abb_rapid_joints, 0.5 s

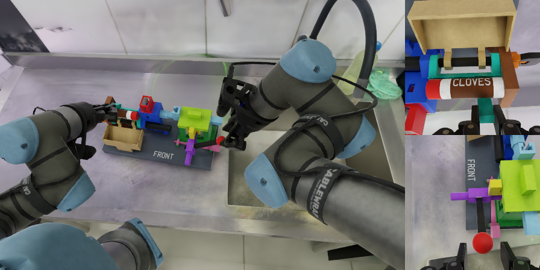R joints -45 -87 -124 -41 105 -37, 390 -1 436, 4 41 -91, 99 -10 0, 41. L joints -49 -76 -151 -8 57 217, 465 337 425, 71 -9 -70, 12 99 0, 18. Camera 73 10 1020, 47 8 -88, 9 -100 -4
T_ROB_R: MoveAbsJ [-44.8,-87.2,-124.1,-40.8,105.3,-36.8], vmax, fine, tool0;
T_ROB_R: g_MoveTo 41.2;
T_ROB_L: MoveAbsJ [-49.3,-75.9,-151.2,-7.8,56.5,216.8], vmax, fine, tool0;
T_ROB_L: g_MoveTo 18.4;

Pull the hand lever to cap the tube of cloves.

T_ROB_R: g_MoveTo 41.4;
T_ROB_L: MoveAbsJ [-45.7,-76.6,-155.2,-0.8,51.9,218.1], vmax, fine, tool0;
T_ROB_L: g_MoveTo 0.0;
